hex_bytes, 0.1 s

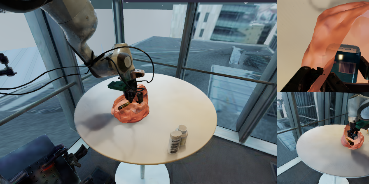R -20 480 607, 21 96 -17, -67 27 69, 58. Camera 548, -1 53 85, 100 1 0

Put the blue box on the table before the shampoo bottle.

8137CB73A80980580CCD8
